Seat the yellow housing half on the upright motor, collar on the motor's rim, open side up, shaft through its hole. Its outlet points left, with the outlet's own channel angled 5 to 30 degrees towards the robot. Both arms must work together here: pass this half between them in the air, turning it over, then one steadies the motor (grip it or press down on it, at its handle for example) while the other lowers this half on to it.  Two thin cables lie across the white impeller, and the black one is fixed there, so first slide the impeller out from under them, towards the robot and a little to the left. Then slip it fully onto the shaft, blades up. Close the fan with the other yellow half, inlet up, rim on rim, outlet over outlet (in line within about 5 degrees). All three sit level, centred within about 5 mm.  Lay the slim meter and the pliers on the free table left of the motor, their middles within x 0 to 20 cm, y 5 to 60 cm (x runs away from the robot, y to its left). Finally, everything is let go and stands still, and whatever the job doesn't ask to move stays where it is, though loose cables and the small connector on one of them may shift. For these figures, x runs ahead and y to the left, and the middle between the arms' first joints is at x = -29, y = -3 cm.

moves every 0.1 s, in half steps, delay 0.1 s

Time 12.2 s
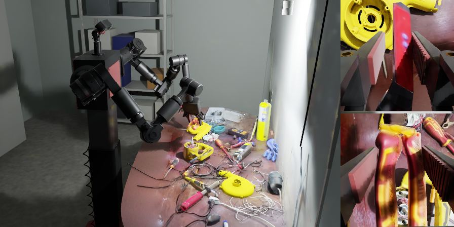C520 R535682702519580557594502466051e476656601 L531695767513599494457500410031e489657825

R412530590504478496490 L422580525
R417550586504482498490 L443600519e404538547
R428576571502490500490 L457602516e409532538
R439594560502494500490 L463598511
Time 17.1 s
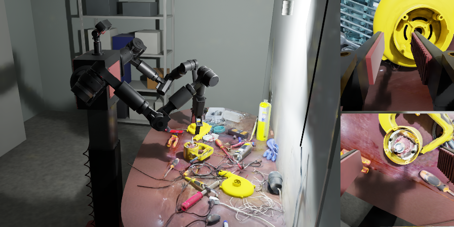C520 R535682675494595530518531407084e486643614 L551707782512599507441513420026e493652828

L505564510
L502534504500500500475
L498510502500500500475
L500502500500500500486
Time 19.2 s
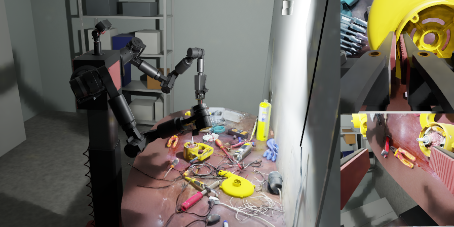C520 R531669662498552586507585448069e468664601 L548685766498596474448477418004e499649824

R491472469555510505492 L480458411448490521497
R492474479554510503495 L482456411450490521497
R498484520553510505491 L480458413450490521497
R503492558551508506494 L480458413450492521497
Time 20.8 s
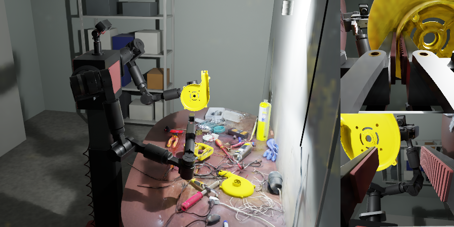C520 R530662669508486599501599514050e450674610 L533651698491484402501401516004e463676794

Re491504489
hold
hold
hold
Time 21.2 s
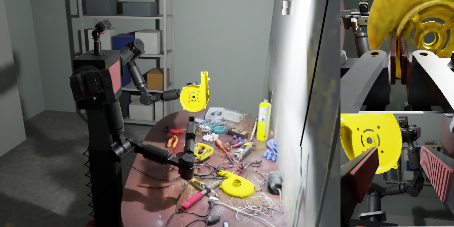C520 R530662669508486599501599514050e449674610 L532651698491483402502401517004e462676794

R505496530498500496486
R511494559497500494486
R513492583499500494478
R512488595499498494489e498494524
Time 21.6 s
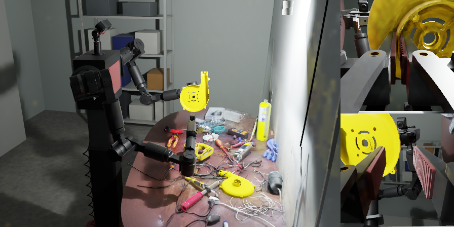C520 R532662679508487599503599513030e449674612 L532651698491483402502401517004e462676794

R507488580500498496492e495498510
R503492560
R501496532500500500480
R499498510500500500480
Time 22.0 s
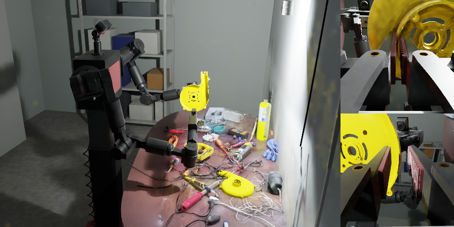C520 R534660692507487599505599513015e449673616 L532651698491483402502401517004e462676794

R498500502500500500490
hold
hold
hold
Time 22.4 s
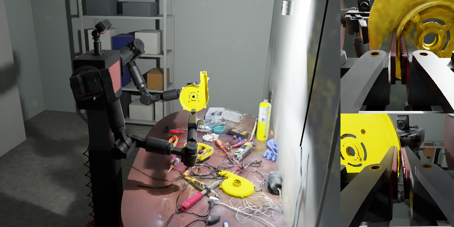C520 R533660693507487599504599513005e449673617 L532651698490483402501401517004e462676794

hold
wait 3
L500500500500500500523
L500500500500500500523
L500500500500500498519
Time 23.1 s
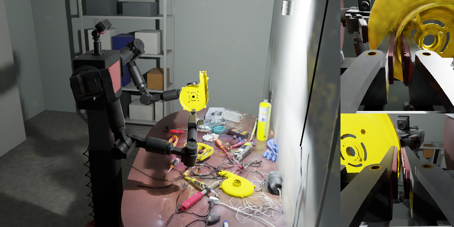C520 R534660693507487599506599512005e449673617 L532651698491483402502401517015e462676794

hold
hold
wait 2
L502506528
L505510556
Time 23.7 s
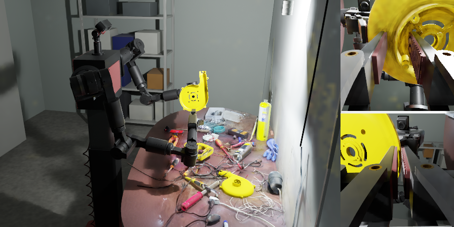C520 R533660693507487599506599512005e449673616 L533651698490483402502402517026e462676795

R501506490490498499496 L506522564506494495506
R500512480478496500496e511506443 L501536562511490489506e476510564
R501518466464494497496e523504420 L492552527522482476511e445514559
R500526456451492496496 L483568491531474467508
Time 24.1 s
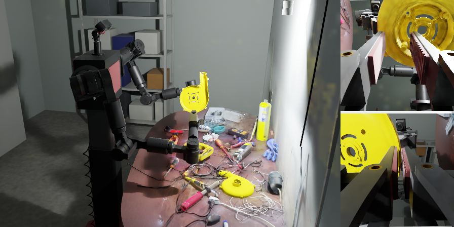C520 R534661690505498600505600502005e451673610 L533656710495489401494401511031e458678803

R502530450447492497496 L476570476533472465512
R502528450447492495496 L476570474535472465509e394508523
R501528448447492495496 L475568472535472465512e388502528
R503526447447492495496 L471570472535472465508
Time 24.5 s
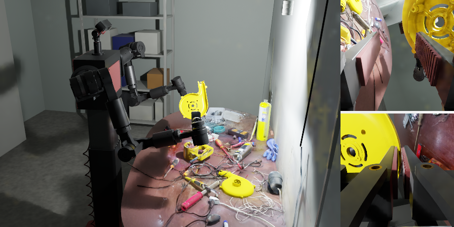C520 R533668680500535594506593465005e461669596 L530671705517513402468407483044e439680808

R503526447445492495496 L473568472535472463512
R503526447446492497496 L473566472533470463508e391476536
R505524447447492497496 L472570474533472465512e406470548
R505524447447490497496 L467572473537474465508
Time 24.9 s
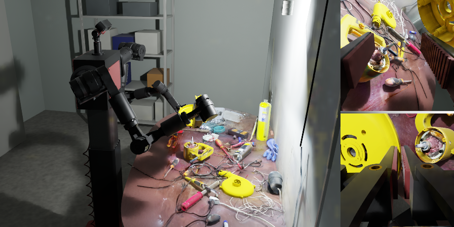C520 R533674669496569573510573432005e474658589 L527685700544528414452427452057e416677811

R503532466447490497496 L469570471537474463512
R505540484449492496496 L469568469538474458508
R504536498462494497496 L465570463542472452512
R503530508472496498496 L458570452547472444508
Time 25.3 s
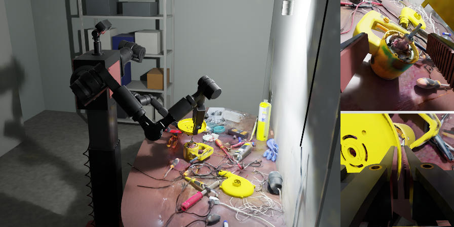C520 R534682662494590543516543411005e485647590 L525699698564535432453448429069e406673813

R501516506484498499496 L448568438552470435512
R498504504 L445560427554468427509e615532436
L454526430546474426509e637532420
L469494445532484435506e637520412
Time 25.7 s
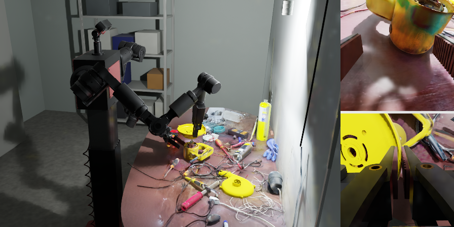C520 R534685663493594533518534408005e487644593 L518717691587531461463488408082e416676806

L489490471517496468500
L503494492505500492500
hold
hold
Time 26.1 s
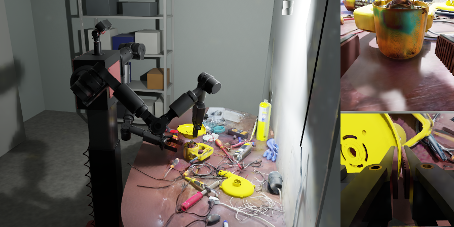C520 R534685663493594533517534408005e487644593 L517716688591521464464500407084e430678798

hold
L517506490
L536512481
L546512478e562498472
L548510478e570496474
L546504480
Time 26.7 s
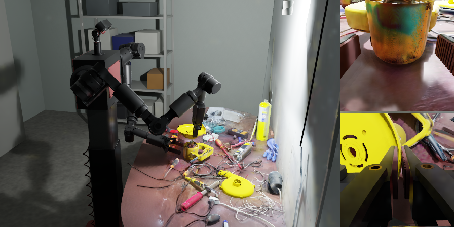C520 R534685663493594533517534408005e487644593 L523719684591521465464500407084e437677794

L543504484
L523502490500500500487
L506500495500500500487e522496494
L500500498500500500490e518498496
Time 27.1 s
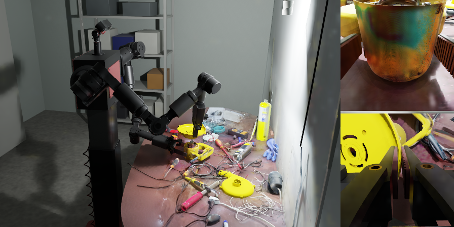C520 R534685663493594533517534408005e487644593 L530719682591521464463500407080e443677791

L502498500500500500494
L500500500500500500494
L500500502500500500494
L500500502500500500504
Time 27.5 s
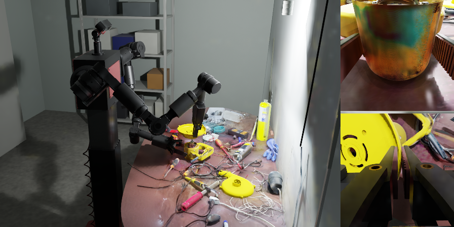C520 R534685663493594533517534408005e487644593 L530719682591521464463501407078e445676791

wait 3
R498504498498506500496
R496508498496512498496
R496526500498506498496
R498542500
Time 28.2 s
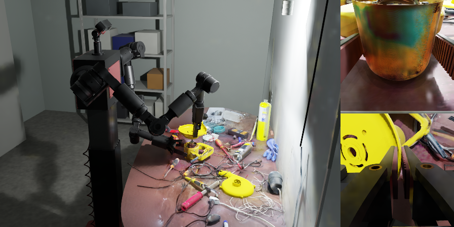C520 R534687663496595532512533406005e486645593 L530719682591521464463501407078e445676791

R500546500
R498546500
R498526500
R498508498
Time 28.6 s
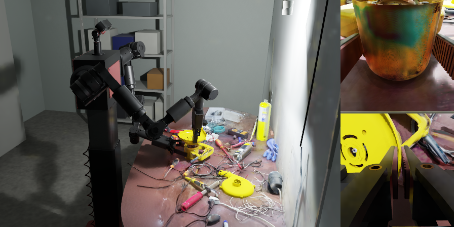C520 R534695663496595532512532406005e484649592 L530719682591521464463501407078e445676791

hold
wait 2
R504504500
R508508495
R506506495
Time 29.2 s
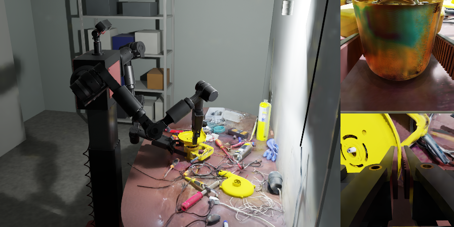C520 R534696663496595532512532406005e483649592 L530719682591521464463501407078e445676791

R502502498
hold
hold
R498506496
R497512492
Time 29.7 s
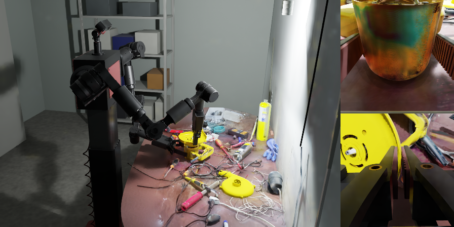C520 R534696663495595532512532406005e483649592 L530719682591521464463501407078e445676791

R500512496
R500512500
R500506500
hold
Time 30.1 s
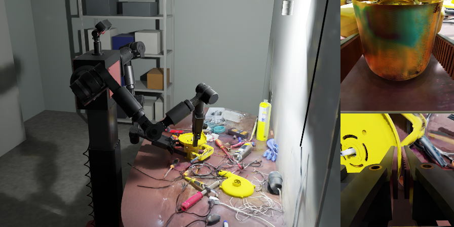C520 R534698662496595532512532406005e482650591 L530719682591521464463501407078e445676791

hold
hold
R500500500500500500518
R500500500500500500518
R498502500500500500516
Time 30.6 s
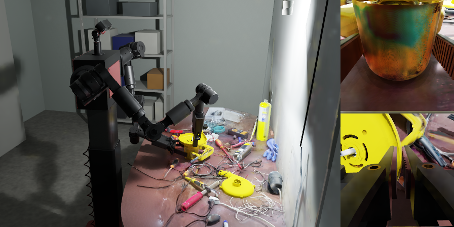C520 R534698662496595532512532406018e482650591 L530719682591521464463501407078e445676791

hold
hold
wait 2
L500500498500500500514
L500500500500500500508
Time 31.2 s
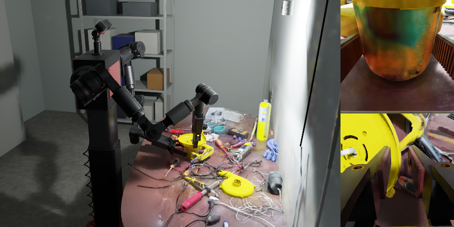C520 R534699662496595532512532406021e482650591 L530719682591521464463501407078e445676791

L500500500500500500507
hold
hold
hold
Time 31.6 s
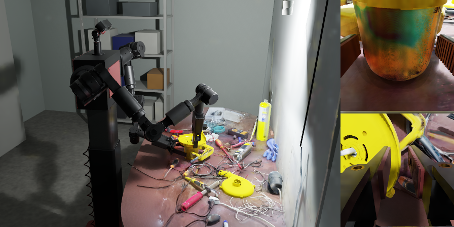C520 R534699662496595532512532406021e482650591 L530719682591521464463501407084e445677792

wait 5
R503474490 L475490510
R502448482 L448480521
R515444471500498496500 L429472536500498504500
R527450463499496494500 L422464547501498508500e488506551
R548474448497490488500 L446460567504498522500e502504572
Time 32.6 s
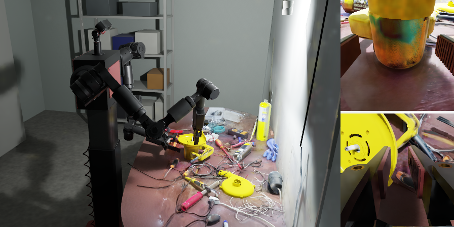C520 R536689656497595532515532406021e485646587 L517713689591523466465500406084e439678799

R566496434494486482500 L471458585509498531500
R581510417494486478500 L491450607510494541500
R590514406494484474500 L501446620512494549500e499496554
R553510441497492486509 L502466572503494530500e514498527
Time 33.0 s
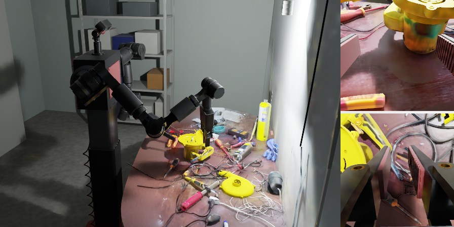C520 R553689641509595529532524409021e487642580 L513703710581552471466501406084e437678811

R512504481500500498509 L499488516497498508500
R500500500500500500507
hold
hold
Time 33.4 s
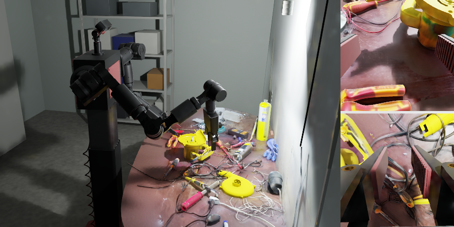C520 R555690638510595528533524409029e486642575 L514701712579554472467499406084e440678812

hold
R512502479497496494500 L517488515505500512500
R524504458497490486500 L535476531508498523500
R540510428494486480500 L556458547509494539500
R552514407494482474500 L569448558513494551500e630482400
R557526399494482474512 L582442561511492553500e674458400
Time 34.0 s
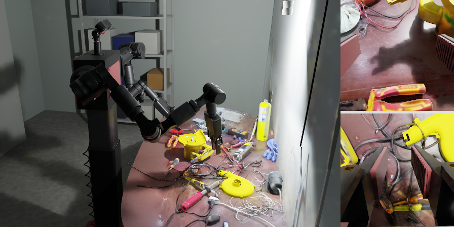C520 R561691628518595527544517412029e483642569 L522698721565573479468501405084e447677804

R555536397494484476512 L594446564514494549500
R551546401494488480522 L598480560510494541500
R548554407497490484516 L599514557507496534500e614442516
R538544428497492488518 L595548556506496524500e583460551
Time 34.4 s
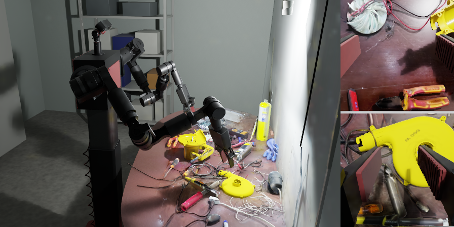C520 R573699608531591526558504418048e476644557 L540692734536593489471500404084e477667790

R525534446497496492510 L595566554505496514500
R514518473500498496506 L570562542505496510500
R503504492 L551548532503498508500
L527524516
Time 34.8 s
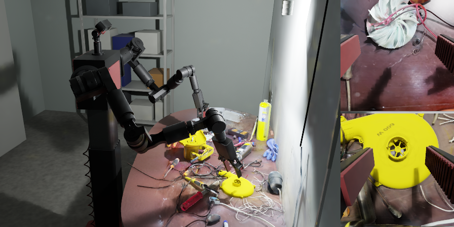C520 R578705598535590526560500420061e472645554 L557705744526596493473501404084e487662798

L508506505
hold
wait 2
R507518507500500500496 L488526505503500508500
R511538513 L479552510505500516500
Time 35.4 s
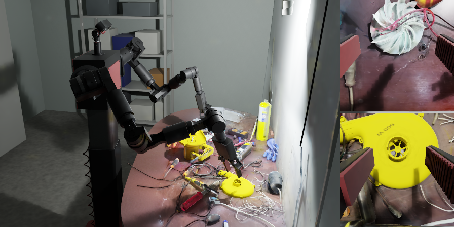C520 R578705598535590526560500420061e472645554 L559707746524597494474501404084e488661799

R516556519502500500495 L475570510506500522500
R520564520504500500495 L475580510506500524500
R518556519 L488568505503500514500
R516544517 L502556500e503498510
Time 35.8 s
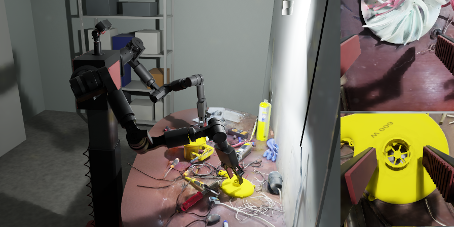C520 R582718602535589528560501420052e473648559 L554723748510600498473501404084e489661798

R507522509 L514534497e511492507
R500506504 L522516498
R500500500500500500495 L516504497500500502495
R500500500500500500495 L504500498500500502495
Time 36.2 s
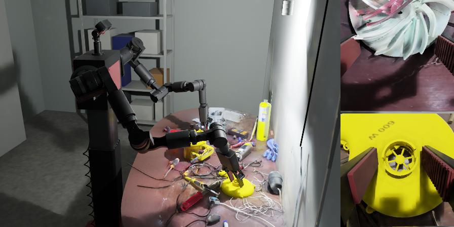C520 R583721603535589528560502420052e473649561 L557728747509600498473501404084e490660798

R500500500500500500495 L500500500500500500495
R500500500500500500495 L500500500500500500495
R500500500500500500495 L500500500500500500495
R500500500500500500495 L500500500500500500495
